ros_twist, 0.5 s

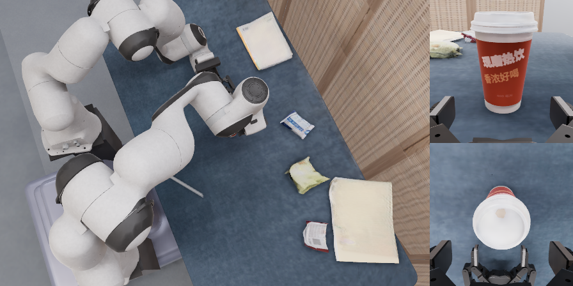R 529 32 206, -2 21 -98, -100 -7 0, 85. L 521 143 50, 6 -99 -14, -100 -6 1, 85. Camera 297 -395 1414, 10 28 -95, 94 -34 0

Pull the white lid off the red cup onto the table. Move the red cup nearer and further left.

right_twist: {linear: {x: -0.005, y: 0.024, z: -0.077}, angular: {x: 0.00, y: 0.00, z: 0.00}}
right_gripper: {position: 0.085}
left_twist: {linear: {x: 0.003, y: -0.106, z: -0.006}, angular: {x: 0.00, y: 0.00, z: -0.01}}
left_gripper: {position: 0.085}
